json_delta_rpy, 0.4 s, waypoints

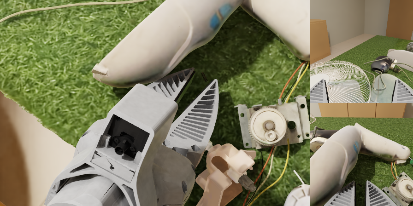R 700 -82 23, 42 73 -55, 87 -50 0, 17. L 345 259 194, 94 0 -34, 1 -100 1, 119. Camera 666 -386 796, -1 35 -94, 100 0 -1

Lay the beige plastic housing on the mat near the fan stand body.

{"right": {"position": {"x": 3.2, "y": 5.6, "z": -2.1}, "rotation": {"roll": -0.5, "pitch": 0.0, "yaw": -0.5}}}
